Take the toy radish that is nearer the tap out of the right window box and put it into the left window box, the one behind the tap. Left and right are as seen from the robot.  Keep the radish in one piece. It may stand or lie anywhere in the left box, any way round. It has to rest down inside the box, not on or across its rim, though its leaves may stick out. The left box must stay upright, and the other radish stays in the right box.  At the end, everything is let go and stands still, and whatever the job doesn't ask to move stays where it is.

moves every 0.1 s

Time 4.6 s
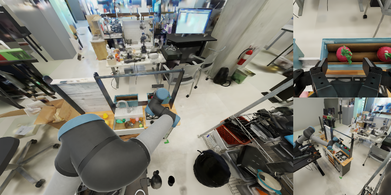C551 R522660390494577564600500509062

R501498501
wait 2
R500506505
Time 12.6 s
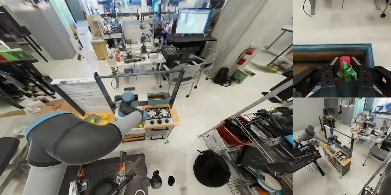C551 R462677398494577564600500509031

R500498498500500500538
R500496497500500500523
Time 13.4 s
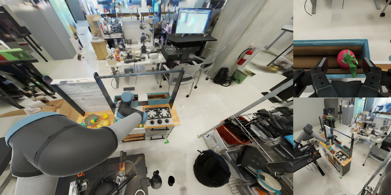C551 R463670390494577563600500509061

R503444459
R503448461
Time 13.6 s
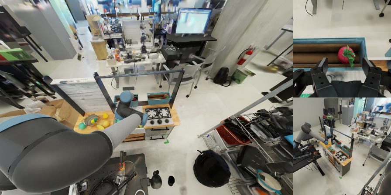C551 R464664385494577563600500509061

R502461472
R501472481
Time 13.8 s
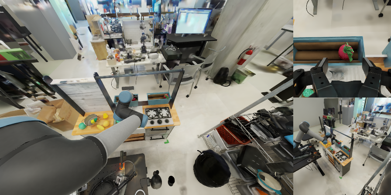C551 R464659381494577563600500509061

R501482490
R500488495
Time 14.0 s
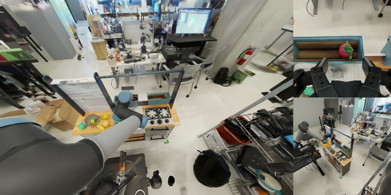C551 R464657380494577563600500509061

R500492498
R500493499
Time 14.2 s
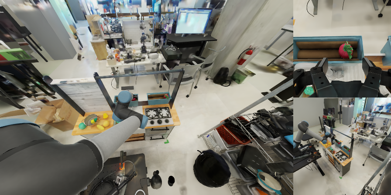C551 R464656380494577563600500509061

R500494500
R500496500
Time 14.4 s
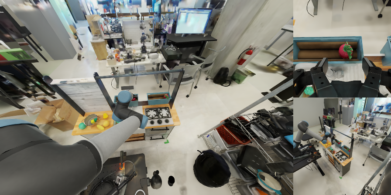C551 R464656379494577564600500509061

R500498500
hold
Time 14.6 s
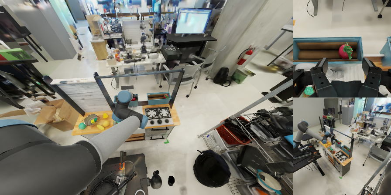C551 R464655379494577564600500509061

hold
hold
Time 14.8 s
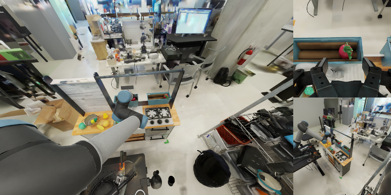C551 R464655379494577564600500509061

hold
hold
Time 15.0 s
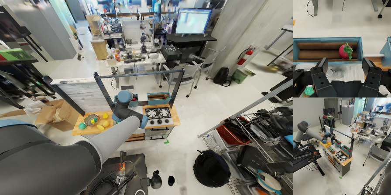C551 R464655379494577564600500509061

hold
hold
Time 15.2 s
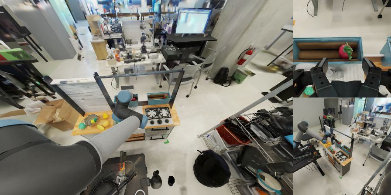C551 R464655379494577564600500509061

hold
hold
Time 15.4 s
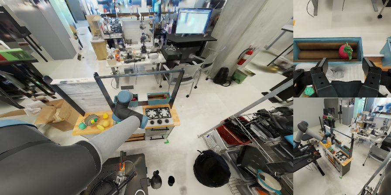C551 R464655379494577564600500509061

hold
hold
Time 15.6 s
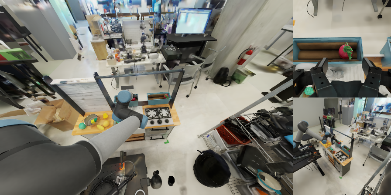C551 R464655379494577564600500509061

hold
hold
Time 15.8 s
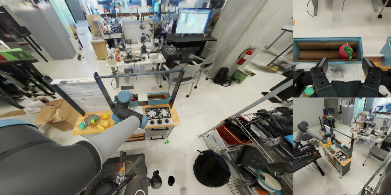C551 R464655379494577564600500509061

done
